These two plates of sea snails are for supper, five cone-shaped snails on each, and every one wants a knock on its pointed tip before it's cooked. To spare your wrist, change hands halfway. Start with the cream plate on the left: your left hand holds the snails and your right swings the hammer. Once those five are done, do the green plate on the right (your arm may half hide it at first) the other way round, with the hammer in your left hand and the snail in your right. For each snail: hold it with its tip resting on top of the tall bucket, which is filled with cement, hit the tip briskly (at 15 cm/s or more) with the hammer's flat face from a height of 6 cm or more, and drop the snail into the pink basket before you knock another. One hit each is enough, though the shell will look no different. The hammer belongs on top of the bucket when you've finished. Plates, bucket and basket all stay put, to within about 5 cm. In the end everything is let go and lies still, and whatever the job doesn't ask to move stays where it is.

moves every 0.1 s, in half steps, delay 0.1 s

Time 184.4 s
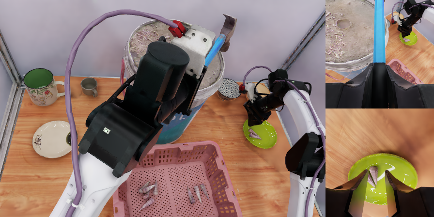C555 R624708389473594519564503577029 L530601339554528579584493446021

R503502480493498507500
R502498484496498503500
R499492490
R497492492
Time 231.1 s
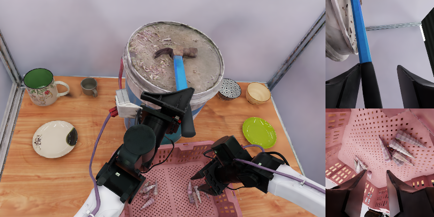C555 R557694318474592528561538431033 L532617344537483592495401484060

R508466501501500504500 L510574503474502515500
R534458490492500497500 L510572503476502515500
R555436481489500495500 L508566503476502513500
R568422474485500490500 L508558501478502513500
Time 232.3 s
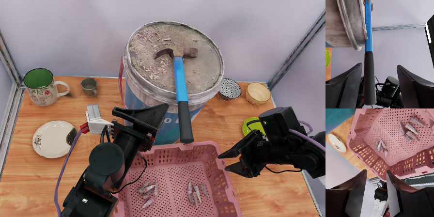C555 R567657320467588535559548435033 L516621333536490593499401489060

R516516488487502494500 L477540491487504504500
R513518490489502495500 L492544501485504506500
R511518493489502495500 L501544508485504506500
R511516495490502497500 L503540508485502506500
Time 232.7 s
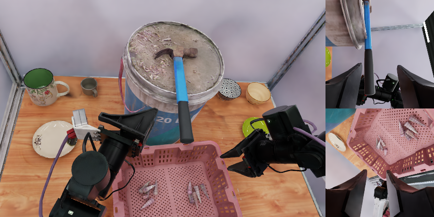C555 R568656319467588534559547435033 L512621329536489593499401489060

R511516495490502497500 L501538510485502504500
R506514497492502497500 L499538510485502504500
R502512498494500497500 L499534510487502504500
R500510498 L499528510490500503500
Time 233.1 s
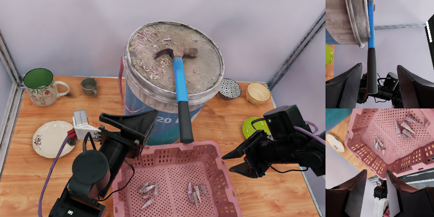C555 R569657319469589532559545433033 L512623329537492592500400492060

R500506500 L501518506494500501500
L502508502
hold
L500494500
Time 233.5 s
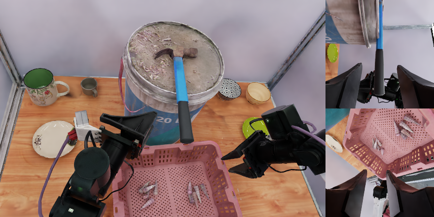C555 R569658319469590531559544432033 L512626330538497593501400496060

L500494500
L500494500
L500494500
L500494500
L500494500
L500494500
L500494500
L500494500
L500496500
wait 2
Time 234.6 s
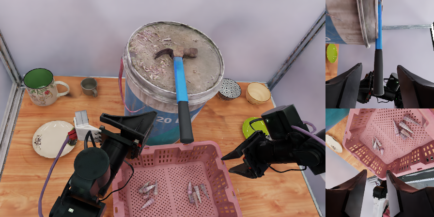C555 R569658319469590531559543432033 L512626330538496593501400495060

hold
hold
hold
hold
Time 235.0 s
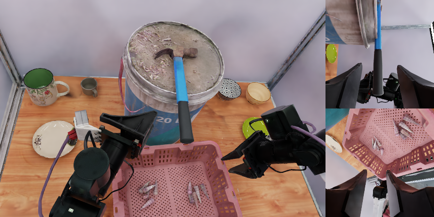C555 R569658319469590531559543432033 L512625330538495593500400495060

hold
hold
hold
hold
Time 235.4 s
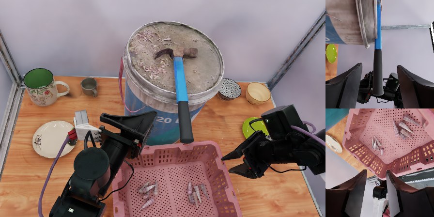C555 R569658319469590531559543432033 L512625330538495593500400495060

hold
hold
hold
hold
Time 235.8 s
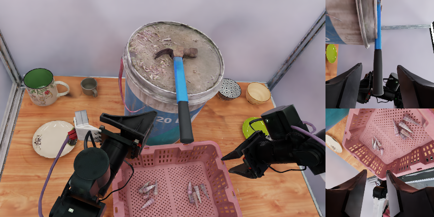C555 R569658319469590531559543432033 L512625330538495593500400495060

done
